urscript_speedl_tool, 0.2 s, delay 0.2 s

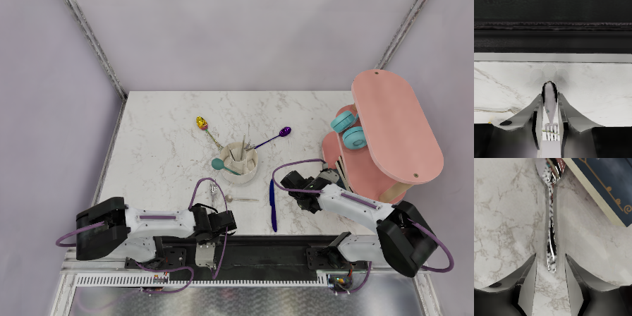R 261 913 345, 41 79 46, 74 1 -67, 33. L -97 934 265, 2 98 17, -100 2 0, 15. Camera 956, -1 87 50, 100 1 0

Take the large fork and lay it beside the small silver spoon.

speedl(in_tool([0.000, 0.000, 0.000, 0.00, 0.00, 0.00]), a=5) # right
rq_move(158) # right
speedl(in_tool([0.001, 0.000, -0.004, -0.01, 0.01, 0.00]), a=5) # left
rq_move(255) # left
